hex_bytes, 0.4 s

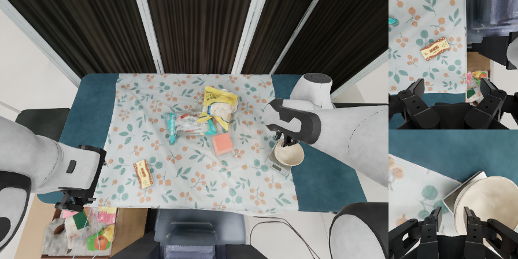R 373 693 246, 9 97 -23, 34 -25 -91, 34. L -271 456 49, -2 100 -4, -7 -4 -100, 85. Camera 761, -2 92 40, 100 2 0

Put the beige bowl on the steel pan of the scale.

7FE8086CE7F97F9807987800800800800800800002
